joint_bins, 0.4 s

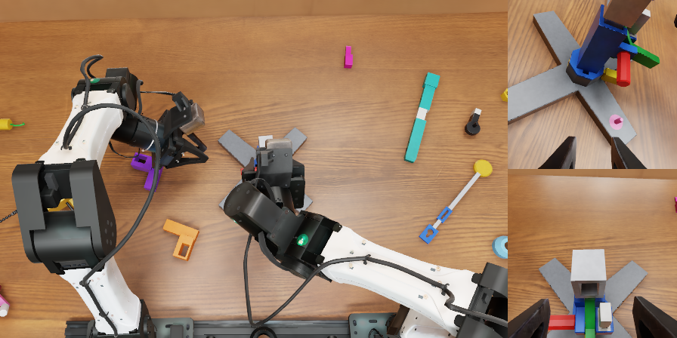R joints 58 85 50 -13 44 38, 298 -1 175, 86 6 -51, 7 -100 0, 58. L joints 2 114 82 -69 51 78, 338 131 129, -9 -79 -61, -92 -16 35, 25. Camera 21 36 913, 34 -1 -94, -2 -100 0

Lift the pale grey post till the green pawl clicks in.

124 132 128 136 125 124 153 128 128 128 128 128 128 63
